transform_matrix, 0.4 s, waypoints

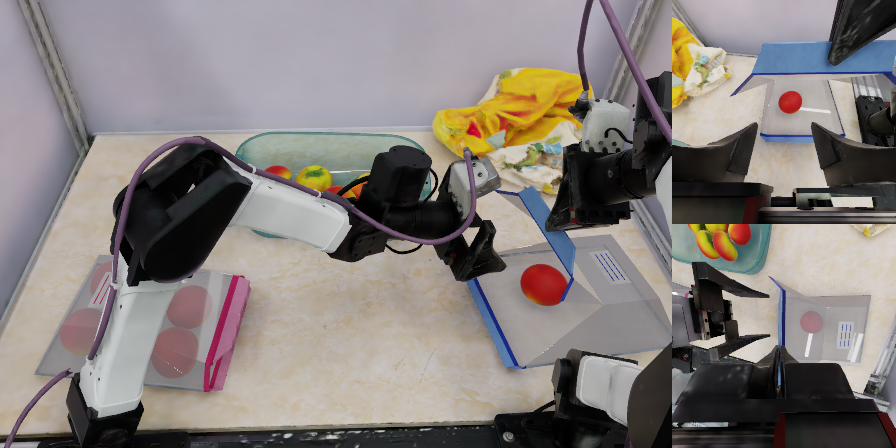R 203 -295 224, 62 27 -74, 14 -96 -23, 4. L 246 -229 145, 15 -96 -24, -99 -15 -2, 86. Camera -332 30 750, 72 -4 -69, -6 -100 0
right matrix: 0.772 0.144 0.620 0.203 -0.035 -0.963 0.267 -0.295 0.635 -0.228 -0.738 0.224; gripper: 0.004
left matrix: 0.019 -0.989 0.146 0.246 -0.242 -0.146 -0.959 -0.229 0.970 -0.018 -0.242 0.145; gripper: 0.086

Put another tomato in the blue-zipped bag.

right matrix: 0.788 0.125 0.602 0.200 -0.047 -0.964 0.261 -0.294 0.613 -0.234 -0.754 0.221; gripper: 0.000
left matrix: 0.014 -0.990 0.142 0.304 -0.475 -0.131 -0.870 -0.123 0.880 -0.055 -0.472 0.165
